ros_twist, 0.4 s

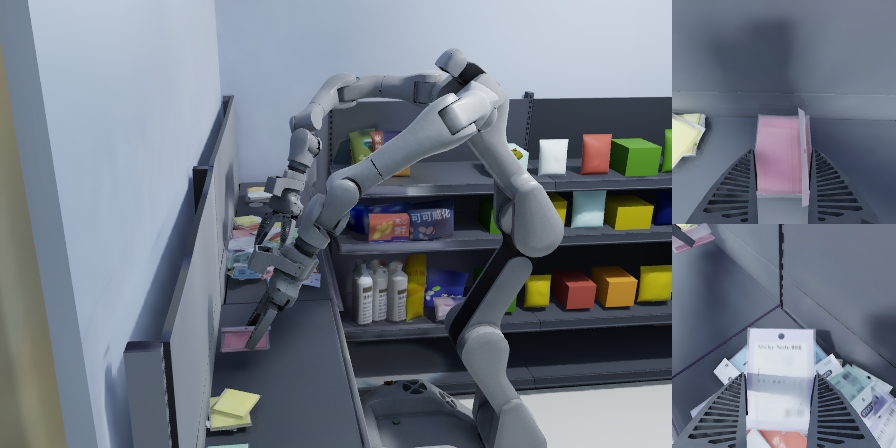R 562 53 97, 35 38 -86, 76 -66 2, 86. L 603 513 72, 52 2 -85, 5 -100 0, 73. Camera 530 1853 827, -9 -94 -34, -100 9 0

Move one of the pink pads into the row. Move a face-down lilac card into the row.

right_twist: {linear: {x: 0.029, y: 0.215, z: -0.007}, angular: {x: 0.07, y: -0.05, z: -0.40}}
right_gripper: {position: 0.081}
left_twist: {linear: {x: 0.000, y: 0.129, z: -0.052}, angular: {x: 0.00, y: 0.00, z: -0.06}}
left_gripper: {position: 0.067}
